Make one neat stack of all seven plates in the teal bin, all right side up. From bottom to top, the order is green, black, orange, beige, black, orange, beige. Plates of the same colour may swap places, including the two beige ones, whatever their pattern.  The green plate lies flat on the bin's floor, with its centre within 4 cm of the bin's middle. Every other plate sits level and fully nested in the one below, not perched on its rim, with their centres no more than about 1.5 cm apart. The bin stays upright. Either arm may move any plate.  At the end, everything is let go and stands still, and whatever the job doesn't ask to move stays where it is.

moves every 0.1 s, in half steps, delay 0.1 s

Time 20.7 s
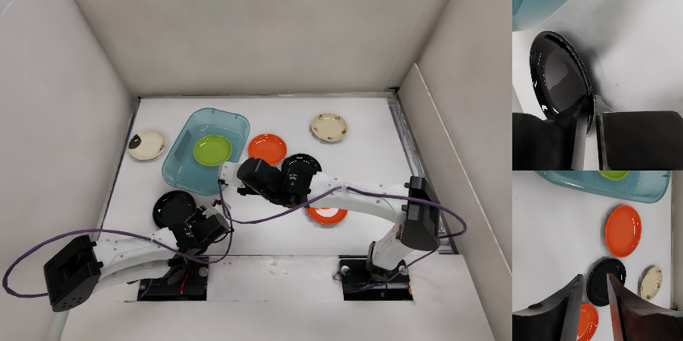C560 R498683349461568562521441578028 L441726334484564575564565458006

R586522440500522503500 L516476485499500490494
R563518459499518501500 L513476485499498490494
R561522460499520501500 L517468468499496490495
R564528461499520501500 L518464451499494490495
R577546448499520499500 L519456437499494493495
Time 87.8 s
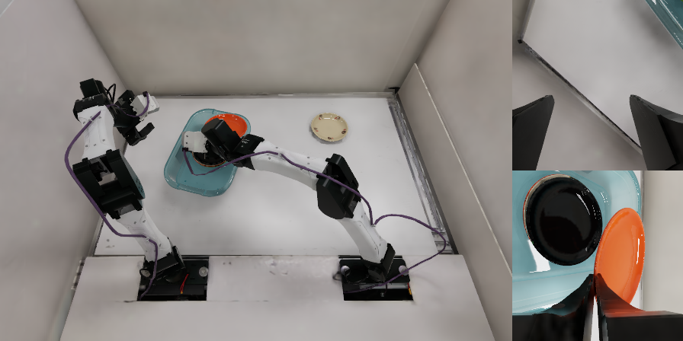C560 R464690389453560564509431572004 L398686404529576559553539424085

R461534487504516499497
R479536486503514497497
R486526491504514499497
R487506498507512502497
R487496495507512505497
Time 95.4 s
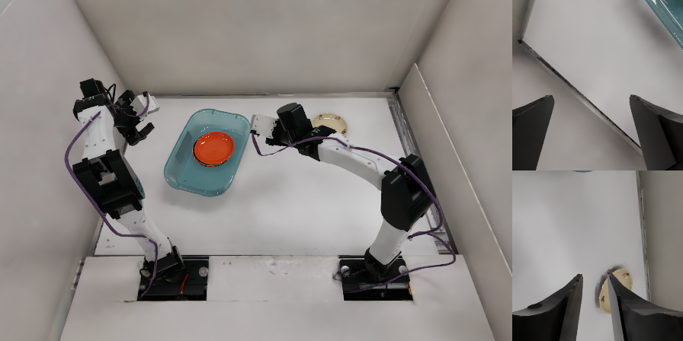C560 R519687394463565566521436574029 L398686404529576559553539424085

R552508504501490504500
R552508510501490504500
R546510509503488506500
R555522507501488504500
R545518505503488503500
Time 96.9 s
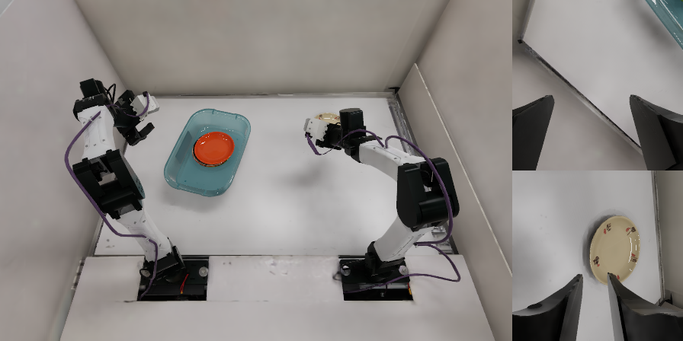C560 R560703402463565566524438575029 L398686404529576559553539424085

R508560515497486503500
R511556512494488503500
R507542507497490503500
R495536507497490503500
R488532508500488503500
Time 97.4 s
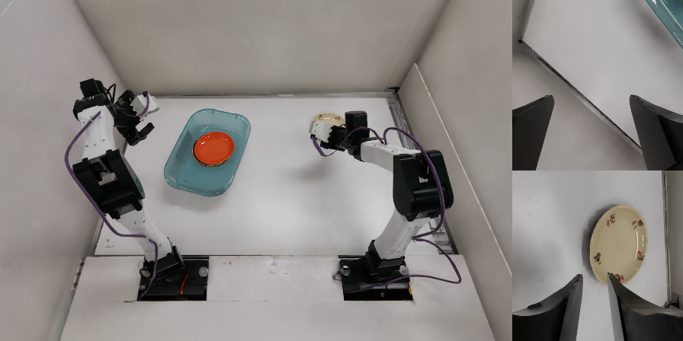C560 R565710406462566565523439576029 L398686404529576559553539424085

R488534508497490503500
R488534508497490503500
R490530509497492503500
R490526512500492503500
R491522514500492503500
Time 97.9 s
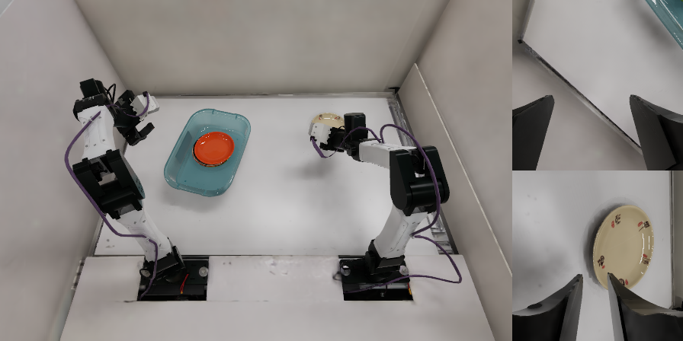C560 R565714407461567564522440577029 L398686404529576559553539424085

R488514511500492503500
R488508508500492503500
R487502509503492503500
R487500509503492503500
R487502509503492503500
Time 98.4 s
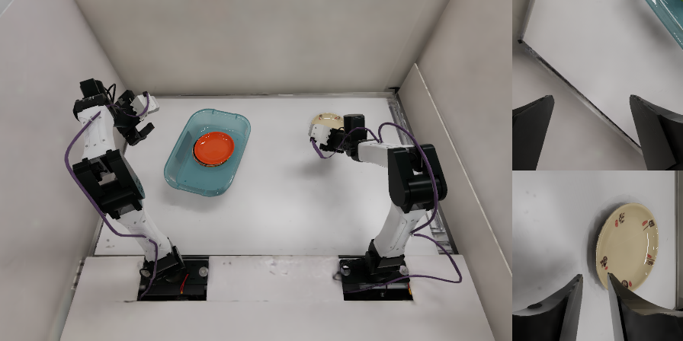C560 R565716407461567564522440577029 L398686404529576559553539424085

R487504506500492503500
R488504505500492503500
R491500505500494503500
R494496503
R499496501
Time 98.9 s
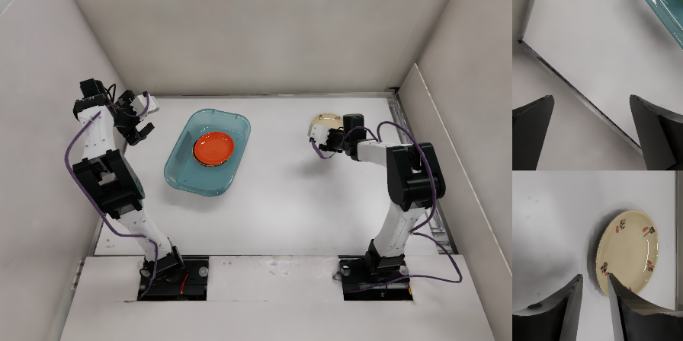C560 R564717408458566562520440577029 L398686404529576559553539424085

hold
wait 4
R503510506
R505520512
R508530517
R509536522
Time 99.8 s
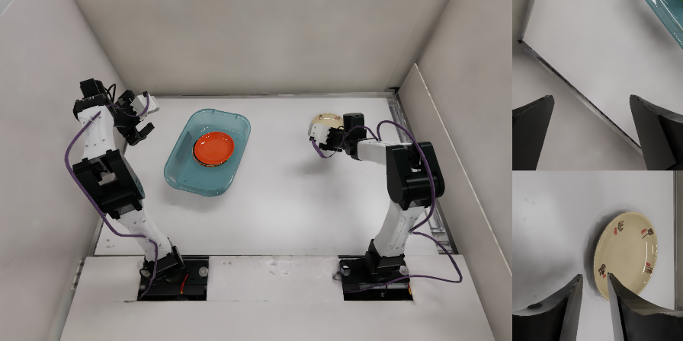C560 R564718409458566562520440578029 L398686404529576559553539424085

R507530523
R504522526
R502512523506498500500
R499508520506498500500
R498504515506498500494
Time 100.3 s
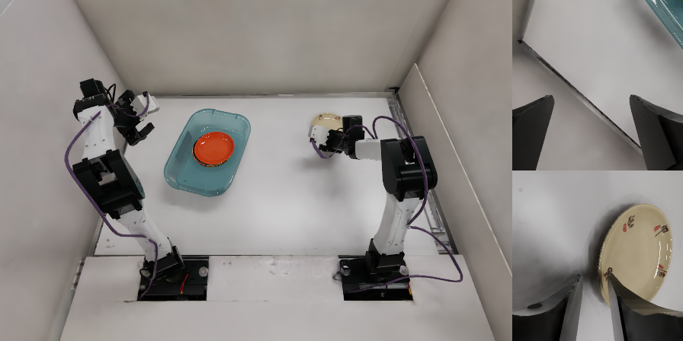C560 R566724412458567561521442579029 L398686404529576559553539424085

R499506511506498500494
R501506510503500500490
R502506511503500500494
R502506511501500501489
R501506513503500500493
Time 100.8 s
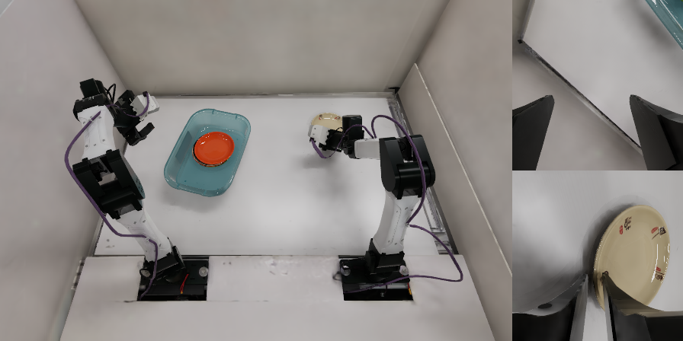C560 R566725414458566562520440578017 L398686404529576559553539424085

R501508510501500501492
R499506511
R500506508500500500490
R500508506500500500491
R500514497497500500493
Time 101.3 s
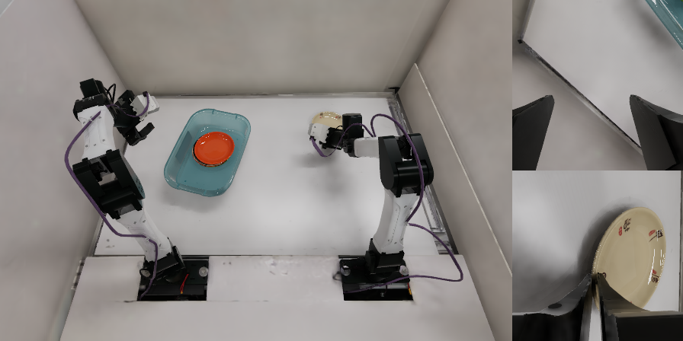C560 R566724417458564564520438576007 L398686404529576559553539424085

R502526487493502501495
R501512483490502501495
R499496482490502501495
R488464478490502501495
R476432473490502501496
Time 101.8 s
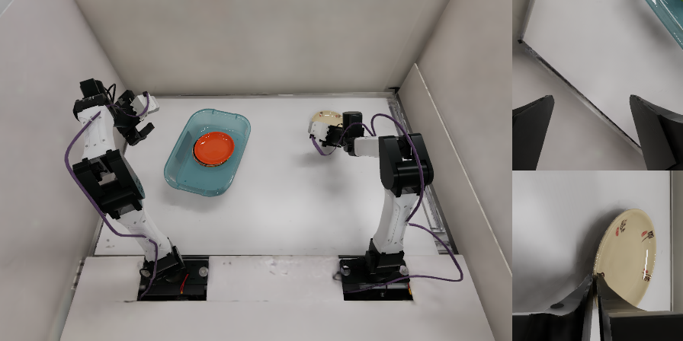C560 R566722419458563565519436574005 L398686404529576559553539424085

R448402466493502501496
R421380461
R393378460500500500497
R383372466
R387376471510506499497
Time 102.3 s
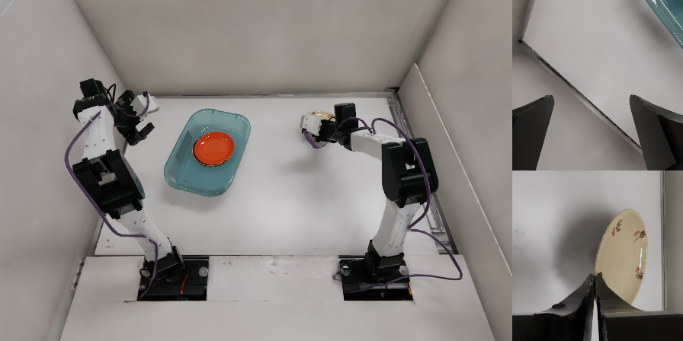C560 R554710414456566560517440578004 L398686404529576559553539424085

R390382471510508499497
R402398473510510499497
R413410473511512501497
R425418477511512501497
R454430485511512501497
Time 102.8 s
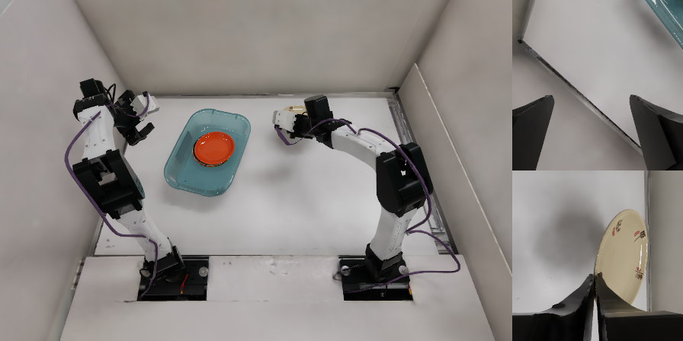C560 R532697408455567560513439578004 L398686404529576559553539424085

R448428488513512502497
R441434489514510503497
R423436484514510503497
R434446487513508505497
R434460487511508503497
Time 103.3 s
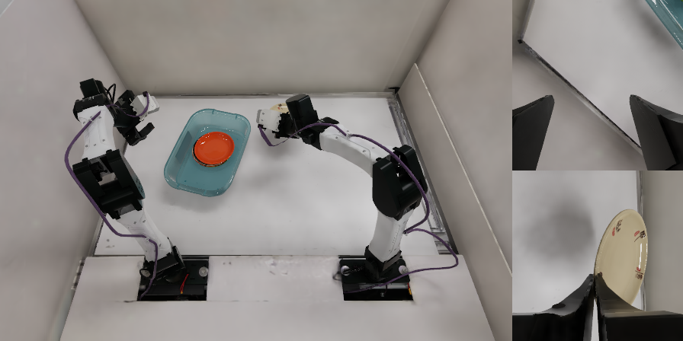C560 R519690404456565562514436576004 L398686404529576559553539424085

R435476488507510502497
R424482485507510499497
R434480487507508502497
R433476486508508503497
R434474487510510502497
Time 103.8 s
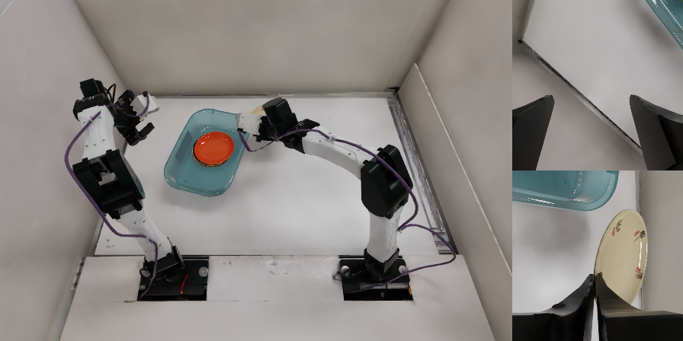C560 R505689401456565562512436576004 L398686404529576559553539424085

R421472488511510503497
R434476487510508502497
R433480483508508503497
R436480486510510502497
R423476486511512503497
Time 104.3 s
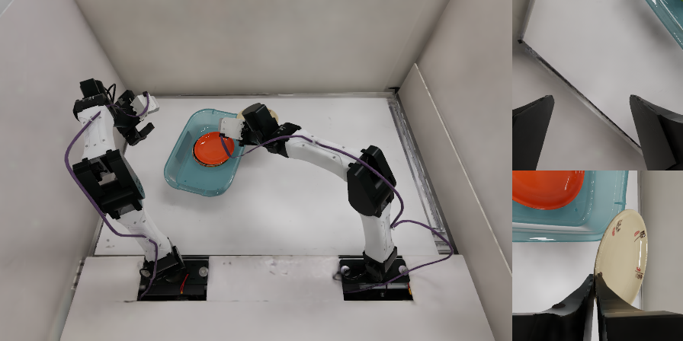C560 R492689398456564563512434575004 L398686404529576559553539424085

R436478486508510503497
R434482481508508503497
R436482483508510503497
R424482485510510502497
R437482484510510502497
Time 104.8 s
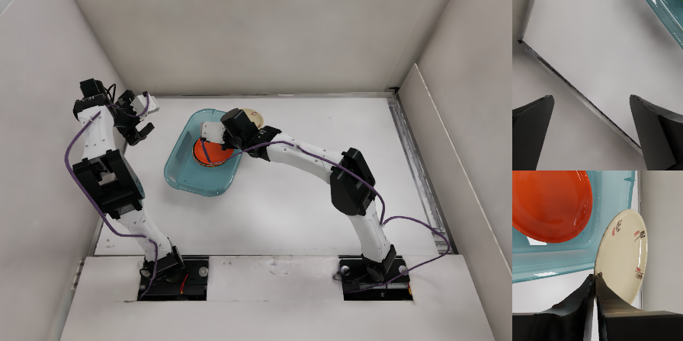C560 R478689395456563565512433573004 L398686404529576559553539424085

R436490477510508502497
R439496477508510500497
R429496481510510502497
R443492485508510503497
R457508480507510502497
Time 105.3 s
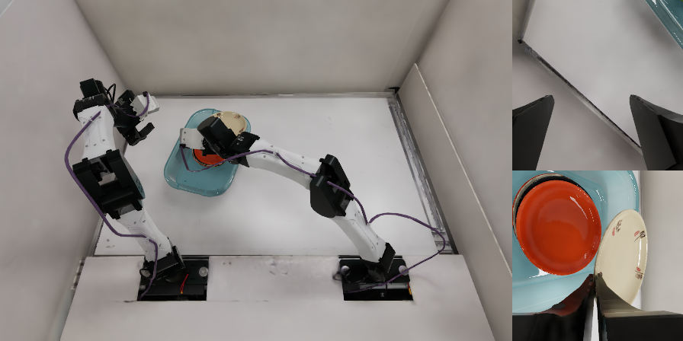C560 R463692392456561566511431572004 L398686404529576559553539424085

R472512485507510502497
R473510492508510503497
R472508493510510505497
R472496493510508508497
R476490492510508508497
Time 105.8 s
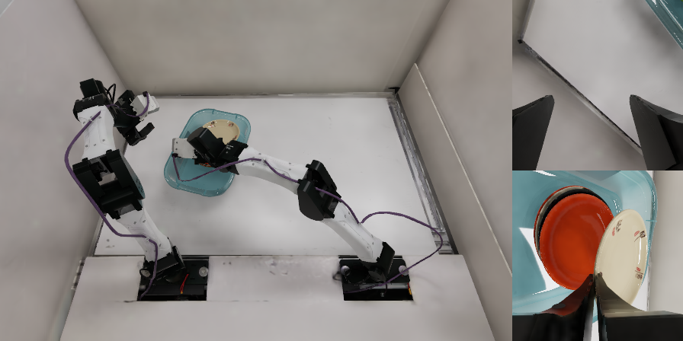C560 R458700389458563565509432572004 L398686404529576559553539424085

R479482495509508510497
R480478499511508512497
R480482499511508512497
R480484499512508510497
R479488498511508509497
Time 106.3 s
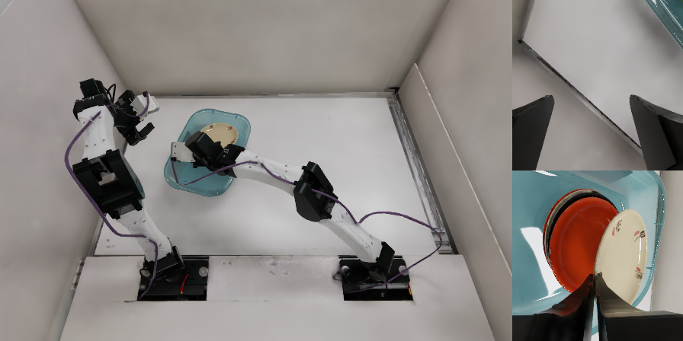C560 R456703389458564565509432572004 L398686404529576559553539424085

R480490496511508509497
R483486496510508508497
R485476498509508510497
R486468499511508512497
R486466499511508512497
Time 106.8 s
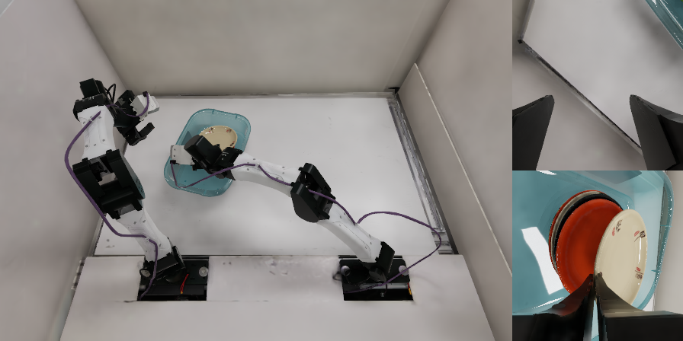C560 R455706388459564565509432573004 L398686404529576559553539424085

R486466499511508512497
R489470499511506509497
R492474500507504507497
R499480501504502504497
R503486503
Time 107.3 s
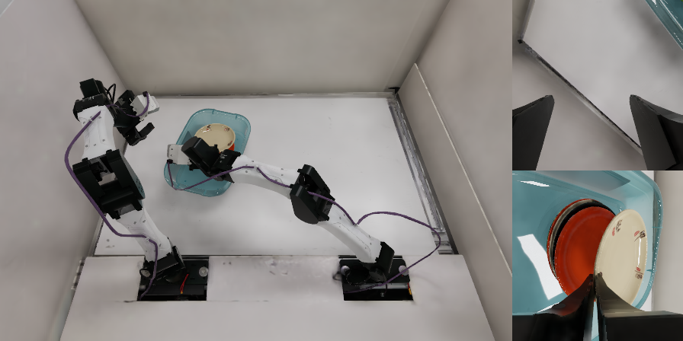C560 R453703388458560569513429569004 L398686404529576559553539424085

R503488503
R504490502
R504490502
R504490502
R504490502
R504490502
R503492500
R504490502
R503492500
R503492500
R503494500
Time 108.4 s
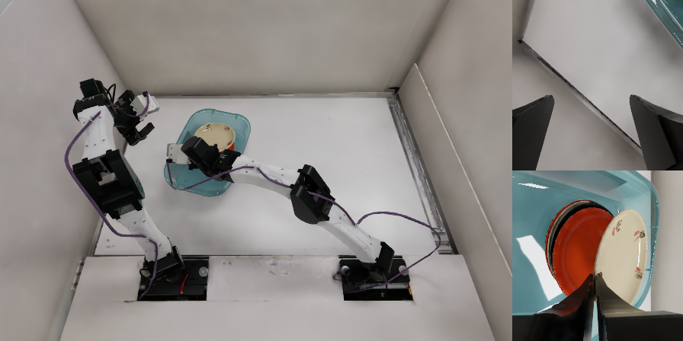C560 R453702388458559569514429569004 L398686404529576559553539424085

hold
R503506500
R503510500
R501510499
R501510499
R494522497
R487532495
R482546495
R476560495
R476572495500500497508
R473582494
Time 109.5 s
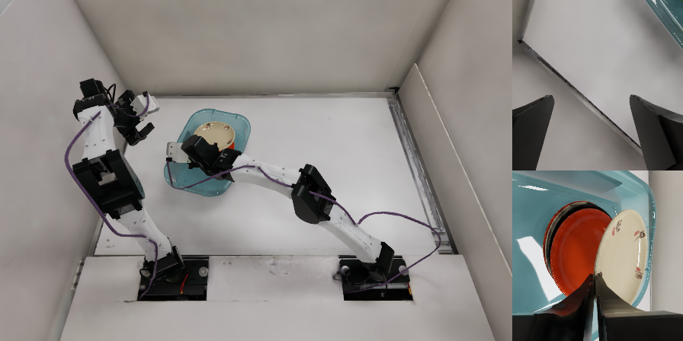C560 R453701388458558569514429569004 L398686404529576559553539424085

R475578493499500499514
R478570490497500500500
R481562488
R482562486494500500493
R484566485493500498493
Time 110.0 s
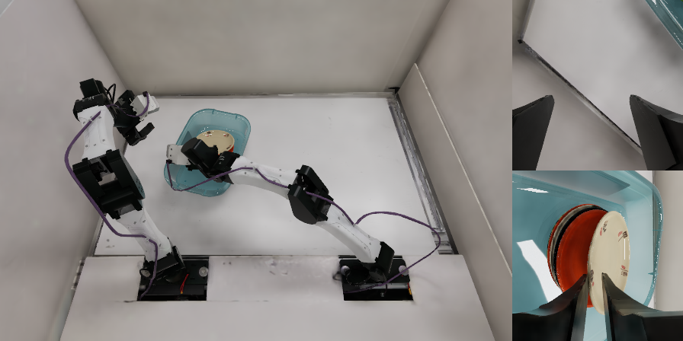C560 R452705389457558570515429568016 L398686404529576559553539424085

R485570484492500497495
R485568484492500497507
R487566485493500495507
R487564482493500495516
R485562481493500495512
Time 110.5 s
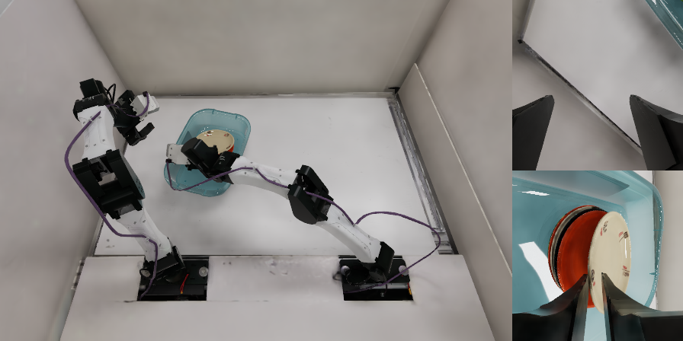C560 R451705388457558569517429569017 L398686404529576559553539424085

R484556474493498495515
R483552469493498495507
R482542465493498493505
R483532464493498493500
R493512466495500494494
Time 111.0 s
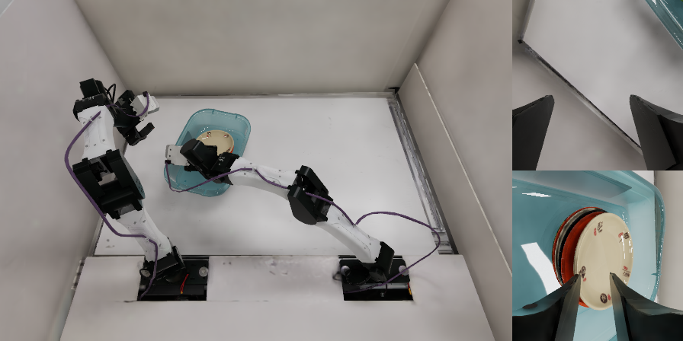C560 R451705387457558569516430570034 L398686404529576559553539424085

R500492470496500496494
R522462464496502496540
R539428459497502497540
R555418447499502499540
R561424439500502503517
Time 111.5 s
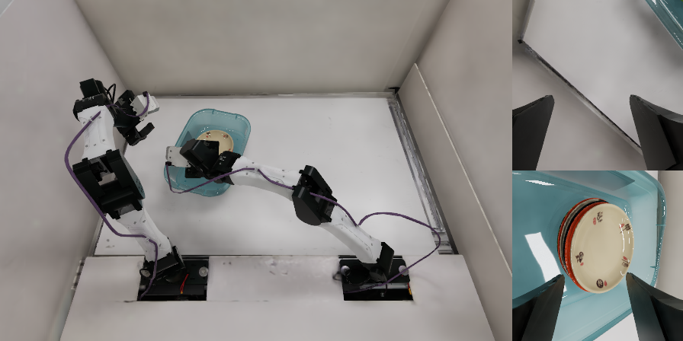C560 R454699383458561567514431571071 L398686404529576559553539424085

R560456438500502500514
R551484440499502499505
R539502448
R532510455
R527508462
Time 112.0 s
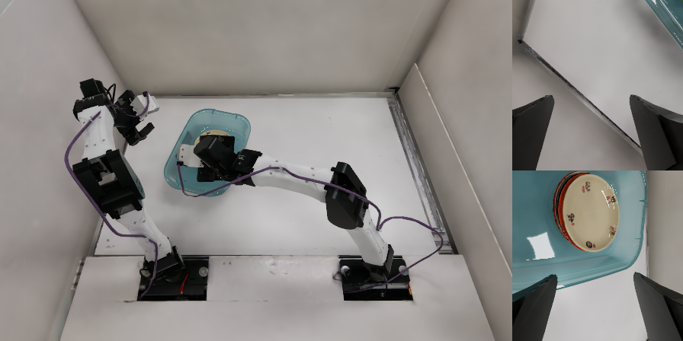C560 R468687373458561567514431571086 L398686404529576559553539424085

R516502470
R511500474
R507504478
R507510478
R505512479
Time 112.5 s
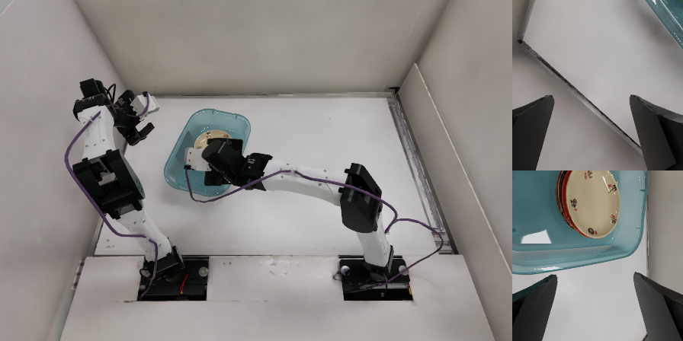C560 R473685369458561567514431571086 L398686404529576559553539424085

R505512479
R504510478
R502510479
R498512483
R494514487
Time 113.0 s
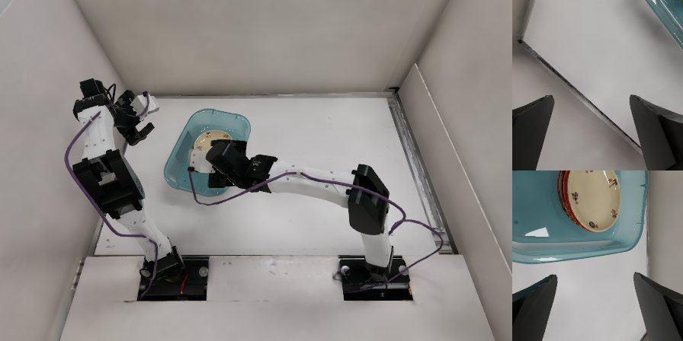C560 R476684367458561567514431571086 L398686404529576559553539424085

R491518490
R491520490
R491520490
R492520491
R495520494
